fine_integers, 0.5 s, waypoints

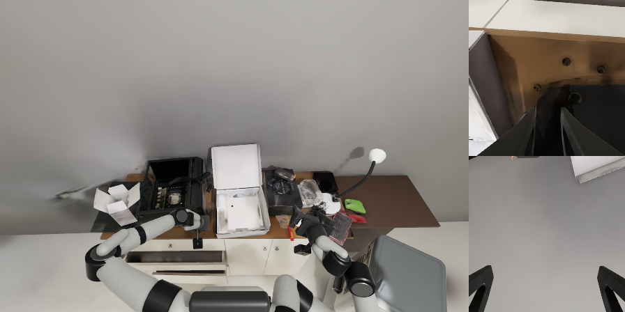R 283 -253 436, 93 2 -37, 10 94 31, 89. L 374 174 102, 26 1 -97, -9 100 -1, 21. Camera -73 -32 1127, 66 4 -75, 2 -100 -3
28315,-25326,43628,3129,19281,2394,8943,37398,17374,10181,-1315,28765,-30,2107

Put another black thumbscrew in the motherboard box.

28315,-25326,43628,3129,19281,2394,8919,38145,25168,5103,-1625,28827,168,2168
